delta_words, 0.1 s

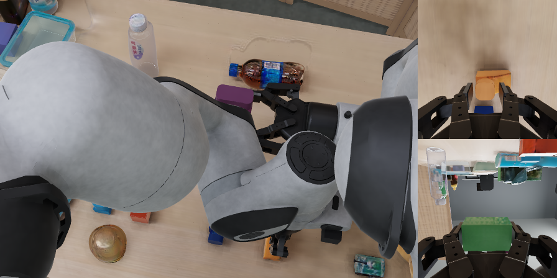R 63 727 399, -98 0 18, -18 -1 -98, 60. L 124 833 219, 0 100 0, -18 0 -98, 38. Camera 897, 0 90 43, 100 0 0

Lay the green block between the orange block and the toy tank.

R right 0 close 40 L left 2 up 15 tipaway 0 open 12
